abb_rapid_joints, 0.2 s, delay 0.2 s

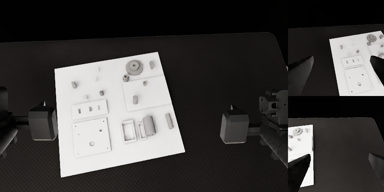R joints 1 69 73 -44 -1 -1, 347 -244 288, 77 3 -64, 4 -100 0, 86. L joints 0 70 75 -44 -1 1, 352 252 300, 78 1 -63, 0 -100 -2, 86. Camera 146 0 778, 43 -1 -90, -1 -100 1
T_ROB_R: MoveAbsJ [0.5,68.6,72.8,-44.3,-1.3,-1.0], vmax, fine, tool0;
T_ROB_R: g_MoveTo 86.0;
T_ROB_L: MoveAbsJ [0.2,69.5,75.1,-44.5,-0.7,0.9], vmax, fine, tool0;
T_ROB_L: g_MoveTo 86.0;

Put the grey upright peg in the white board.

T_ROB_L: MoveAbsJ [-1.0,77.1,75.9,-42.5,-2.3,-1.4], vmax, fine, tool0;
T_ROB_L: g_MoveTo 26.8;
